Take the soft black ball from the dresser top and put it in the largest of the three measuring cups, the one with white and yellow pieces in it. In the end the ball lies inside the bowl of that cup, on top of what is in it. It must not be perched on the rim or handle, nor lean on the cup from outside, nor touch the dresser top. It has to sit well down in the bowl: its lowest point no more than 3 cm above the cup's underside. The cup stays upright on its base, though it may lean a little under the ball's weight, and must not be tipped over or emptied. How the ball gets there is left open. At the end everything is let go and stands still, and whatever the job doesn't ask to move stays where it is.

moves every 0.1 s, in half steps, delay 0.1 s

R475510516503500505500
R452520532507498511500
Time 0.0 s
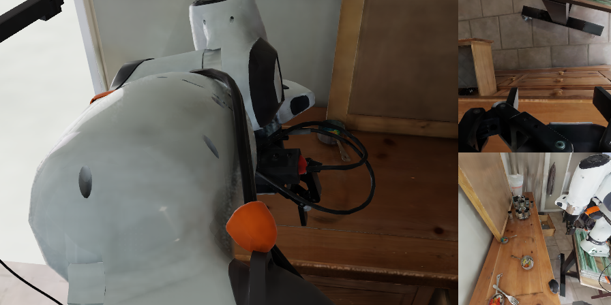C543 R514666379520597485404523518086e489570274

R416534554511498514500
R391544570512500516500
R376552578512500518500
R370552584510500518500
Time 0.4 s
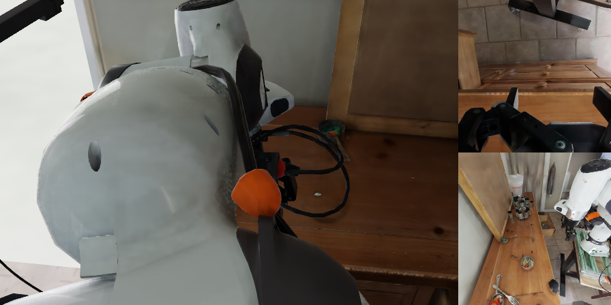C543 R504670385515598490403516517086e490568278

R368552588510502518500
R367550592509502521500
R367554592508502519500
R367558590508502519500
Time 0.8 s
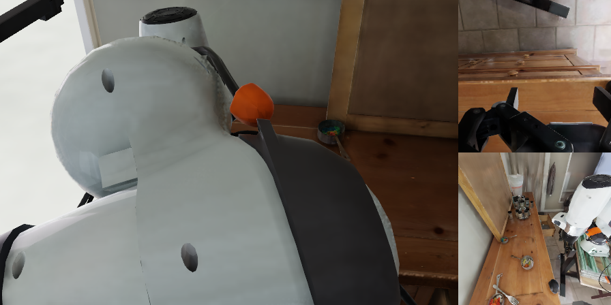C543 R488677395508600497402509516086e492565287

R368566588503502514500
R368570586500504510500
R381570581497504507500
R395570580497504505500
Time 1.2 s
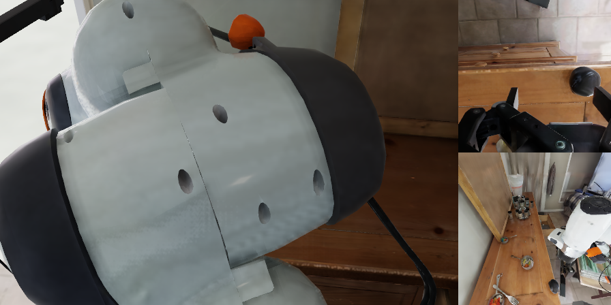C543 R467687407502600501401502516086e494563307

R421558568
R441546557
R464528541
R480512529
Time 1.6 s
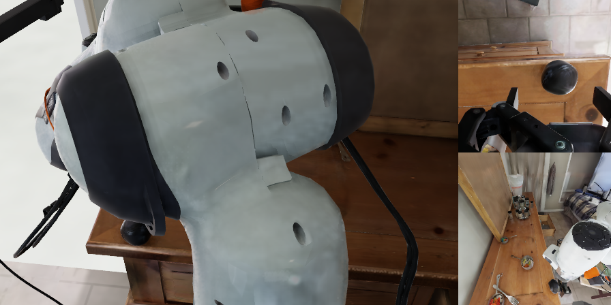C543 R456696414500600499401500516086e497564325

R490502521
R495496515
R499494513
R500496508
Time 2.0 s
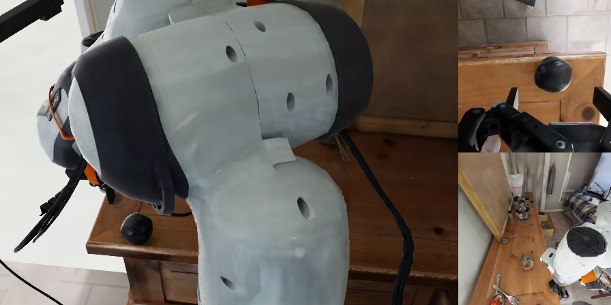C543 R454697416499600498401500517086e498566329

R501498506
R503500503
hold
hold
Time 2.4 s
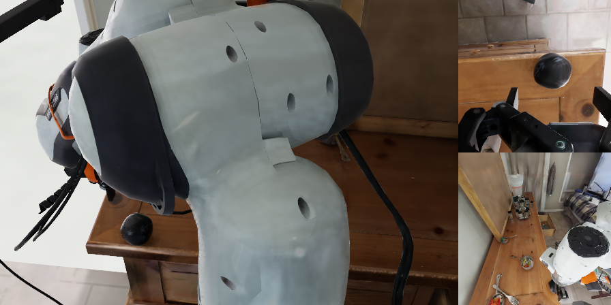C543 R454696417500600499402500517086e498566329

hold
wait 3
R493522496
R487546489
R487576487
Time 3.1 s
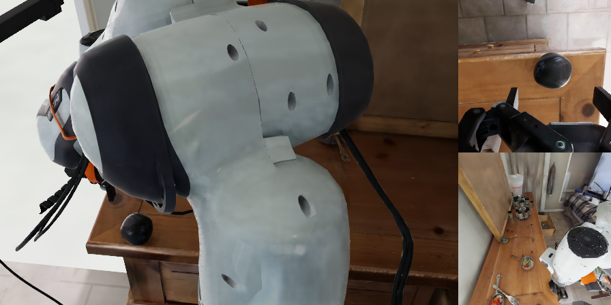C543 R454697417500600500402500517086e499566330

R489598486
R493592487
R496578491
R499556494
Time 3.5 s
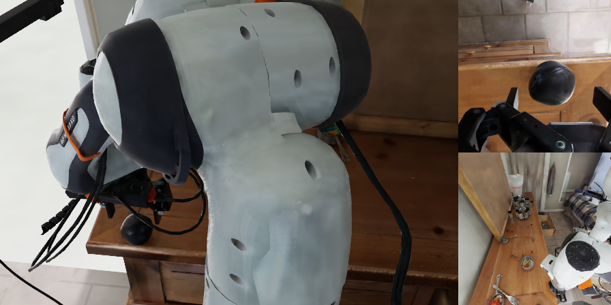C543 R452709416500600500401500517086e500569339

R501538496
R501520498501500498460
R501508498501500498460
R504502499501500498460
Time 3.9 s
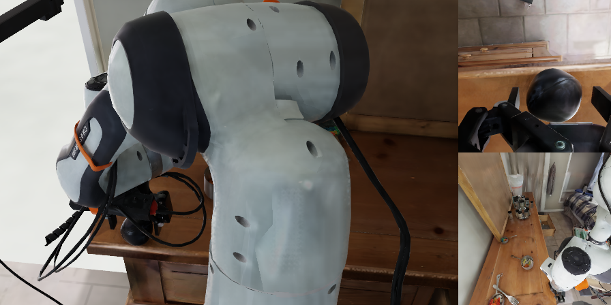C543 R452715416499600499401499517084e501571344

R504500499501500498460
R506500499501500498460
R506502499501500498460
R506500499501500498460
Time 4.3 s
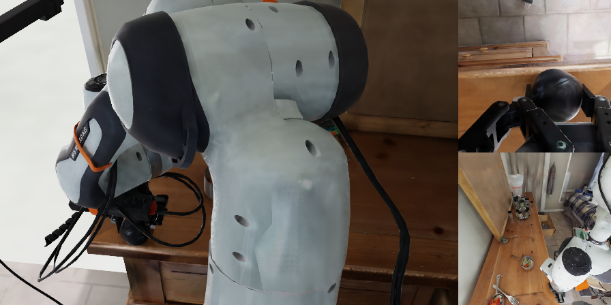C543 R451715416499600499401499517054e501572344

R506500499502500500460
R506500499
R506498499
R505498497
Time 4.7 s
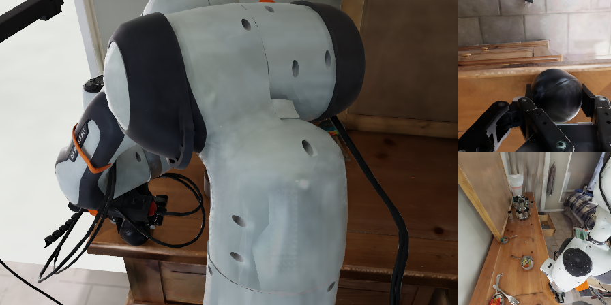C543 R451715416500600499401500517054e500572344

R505498497
R505482497
R505464497
R503432495
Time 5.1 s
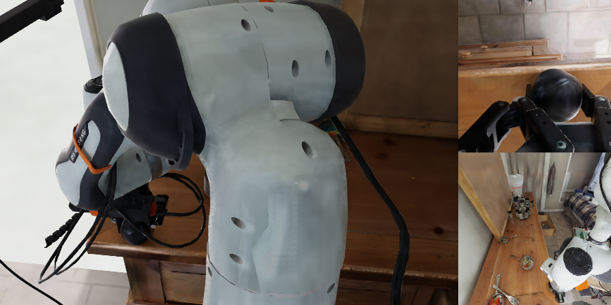C543 R452715416499600500401499517054e500571344

R503402493
R519374502
R534358515495496497490
R566388544495496497490
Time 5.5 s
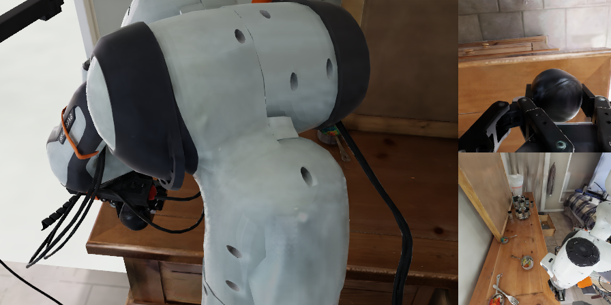C543 R453703418499600502402499519054e499568335

R588424568494496499490
R601466583492496502490
R608494594489494505490
R607506600489494505490
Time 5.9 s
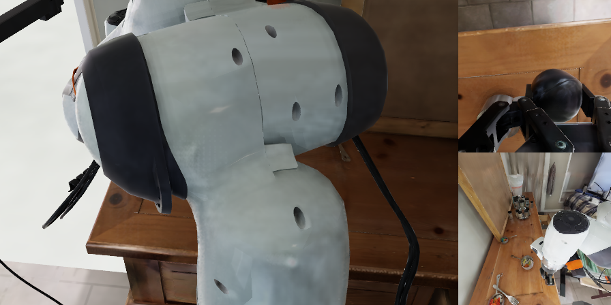C543 R465691427502600505402501520053e500565328

R605512607489492505490
R589512600489492505490
R577512591489492505490
R552510572491492504490
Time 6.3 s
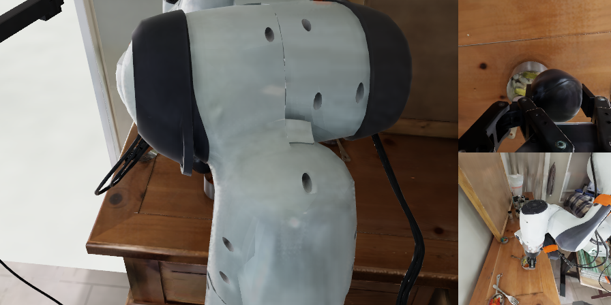C543 R486691442502600504402501520053e507568338

R533506554491492504490
R512504534490494502490
R500502518490494502490
R494500510492494502490
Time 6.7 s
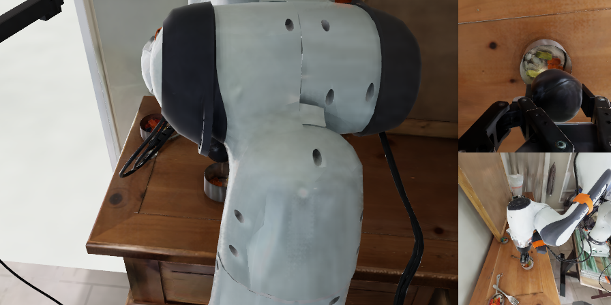C543 R493692450501600503402500520053e510571344

R493500504492494502490
R494500501492494502490
R494500501492494502490
R493500504494494501490
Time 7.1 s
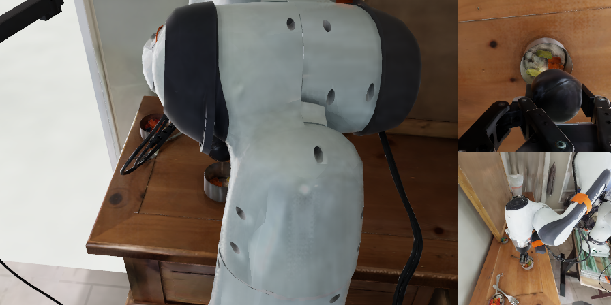C543 R493692450501600502402501520053e511572345

R493502504495496503490
R495502503
hold
hold
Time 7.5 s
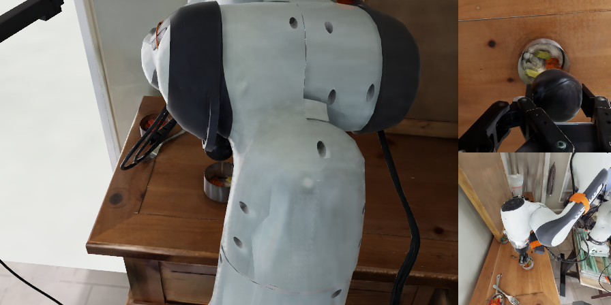C543 R492692451500600500402500517053e511573346

hold
R499498496
R499498496
R499498496
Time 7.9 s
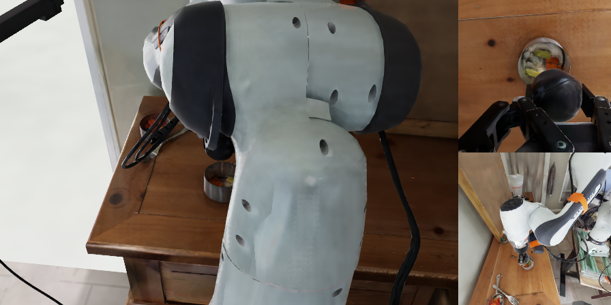C543 R492693451500600499401500517053e512573347

R499498496
R499498496
R508510490
R517524484
R519540483
R515552486
R509556496
R505560503506498499490
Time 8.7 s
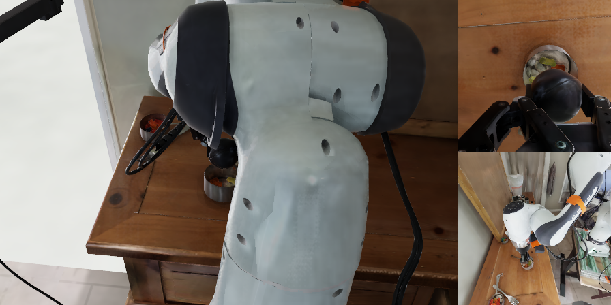C543 R494697448499600497402500518053e512574348

R506552507508498498490
R504546509508498498490
R504536509507500496490
R504528509505500497490
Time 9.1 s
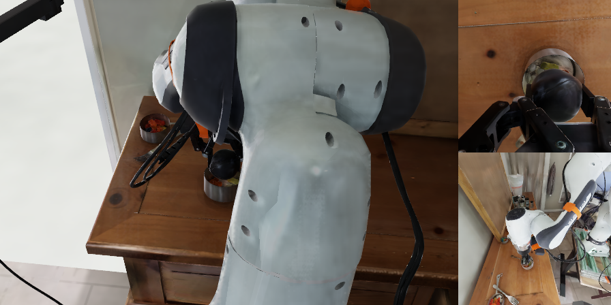C543 R494703448498600497401499517053e514575350

R504520509505502497520
R502514510507502496520
R503512512507502496520
R502510510507502496514
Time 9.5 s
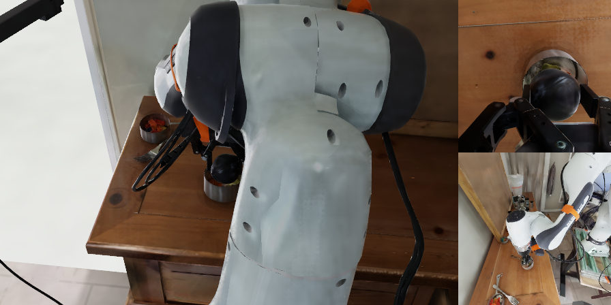C543 R494705448498600497401499517064e514576351

R502510510507502496505
R502510508507502496500
R501510504505502497500
R500510500
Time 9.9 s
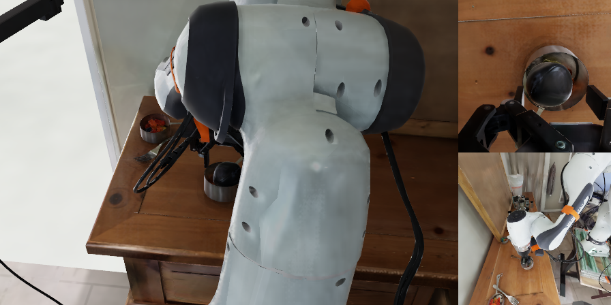C543 R494705449499600499401499516073e514576351

R500506500
hold
hold
hold
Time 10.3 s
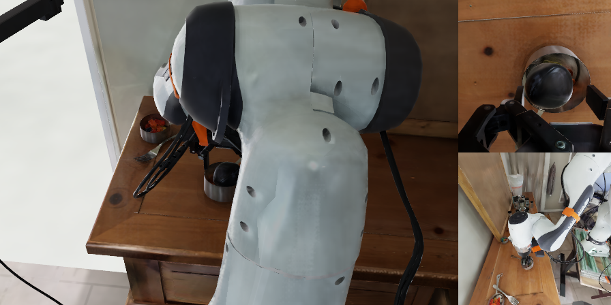C543 R494706449500600500401500517073e513576351

R502478500500500500513
R500456500500500500513
R500412500500500500511
R500374498
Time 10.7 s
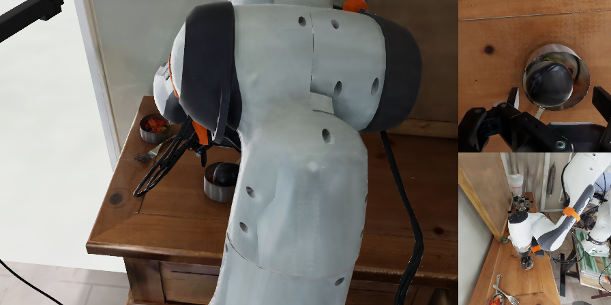C543 R495705450500600501402500517085e513576350

R498390490
R494420485495498503500
R494458481493496504500
R494484481491496506500
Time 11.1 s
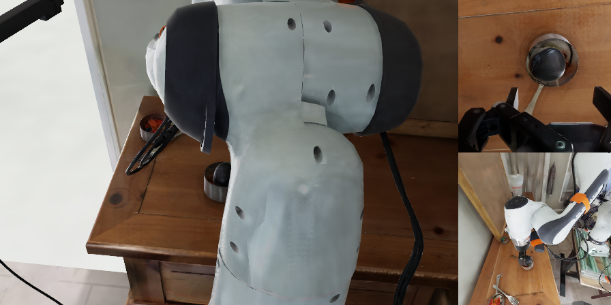C543 R495691451503600503402502519086e511572345

R494494483491496506500
R494494483491496506500
R495492489493496506500
R497492495497496503500
